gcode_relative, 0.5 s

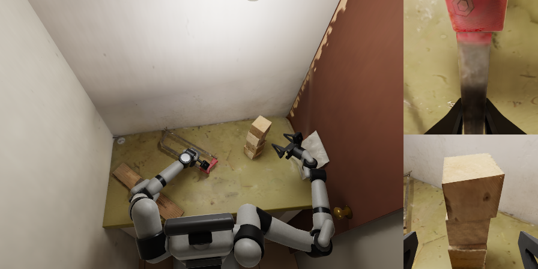R 442 -434 298, 80 56 -21, 57 -82 -1, 89. L 495 27 55, 16 11 -98, -78 62 -6, 18. Camera -138 -10 1304, 55 -3 -84, -10 -99 -3

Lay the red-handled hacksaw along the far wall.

T1 G91 G1 X0.0 Y0.0 Z0.0 A0.0 B0.0 C0.0 S89.6
T2 G91 G1 X58.2 Y58.2 Z-3.9 A-4.8 B-5.5 C22.7 S0.0
